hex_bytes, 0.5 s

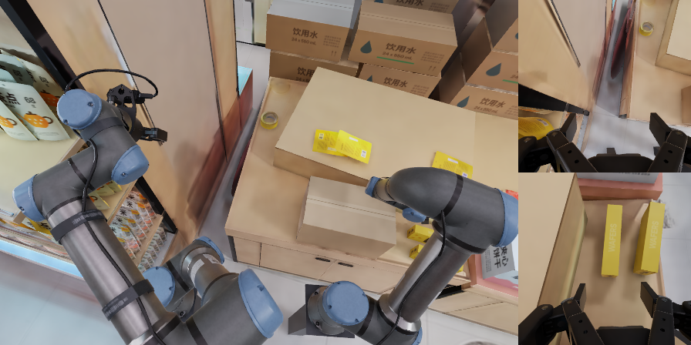R 746 1135 499, 43 90 -9, -22 0 -98, 68. L -316 662 530, 6 88 48, 100 -2 -8, 88. Camera 1364, 2 85 53, 100 -2 0

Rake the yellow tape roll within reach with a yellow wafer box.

81279DB647AC7F68B9390800800800800800800000
